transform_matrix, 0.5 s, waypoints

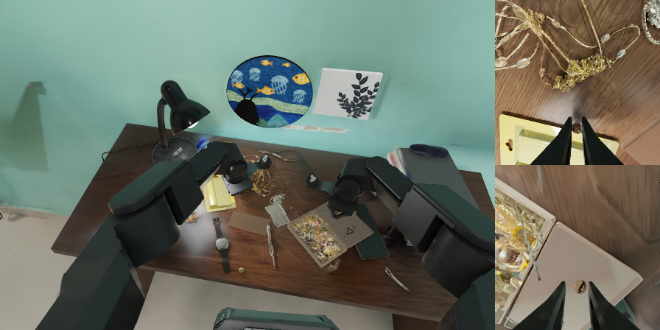R 559 -213 24, 1 1 -100, 94 -35 0, 23. L 611 71 20, 16 -9 -98, -88 -47 -10, 10. Camera 35 25 811, 65 2 -76, 7 -100 3
right matrix: 0.350 0.937 0.007 0.559 0.937 -0.350 0.007 -0.213 0.009 0.005 -1.000 0.024; gripper: 0.023
left matrix: 0.455 -0.876 0.160 0.611 -0.878 -0.471 -0.088 0.071 0.153 -0.100 -0.983 0.020; gripper: 0.010

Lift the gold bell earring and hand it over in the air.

right matrix: 0.350 0.937 0.009 0.559 0.937 -0.350 0.007 -0.213 0.010 0.006 -1.000 0.024
left matrix: 0.484 -0.870 0.097 0.596 -0.865 -0.492 -0.100 0.054 0.135 -0.036 -0.990 0.017; gripper: 0.007
